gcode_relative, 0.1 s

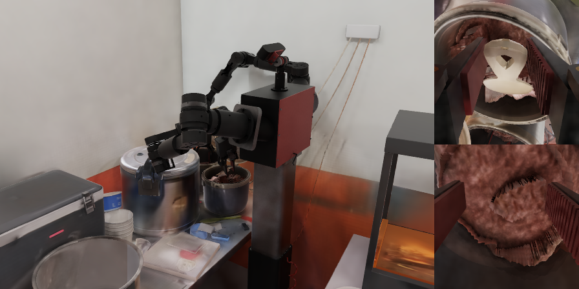R 558 -309 157, 5 -5 -100, -85 -52 -2, 63. L 212 -68 274, 14 -37 -92, 43 86 -28, 31. Camera -763 1386 1045, 55 -76 -34, -81 -59 0

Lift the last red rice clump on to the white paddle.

T1 G91 G1 X-4.6 Y2.1 Z-4.7 A0.7 B0.9 C0.1 S63.4
T2 G91 G1 X3.2 Y-2.4 Z-2.5 A-0.2 B-2.3 C-0.3 S0.0
